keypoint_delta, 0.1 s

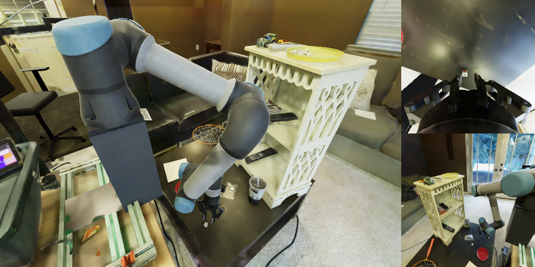R 19 852 472, -11 96 -27, 91 -1 -41, 34. Camera 907, -2 58 81, 100 3 0

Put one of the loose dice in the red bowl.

R490527495501499499493500501
